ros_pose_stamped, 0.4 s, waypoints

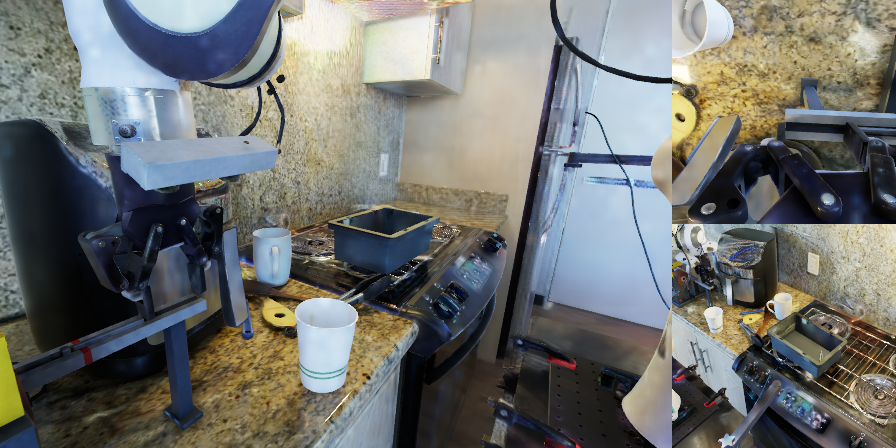R 542 352 137, 2 -6 -100, -1 100 -6, 56. Camera 205 535 319, 53 -81 -25, -83 -55 3
pose: {position: {x: 0.5424, y: 0.3521, z: 0.1372}, orientation: {x: -0.006, y: 0.999, z: -0.032, w: 0.008}}
gripper: {position: 0.0557}

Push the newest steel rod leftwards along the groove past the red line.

pose: {position: {x: 0.5375, y: 0.3774, z: 0.1362}, orientation: {x: 0.001, y: 0.999, z: -0.035, w: -0.001}}
gripper: {position: 0.0550}
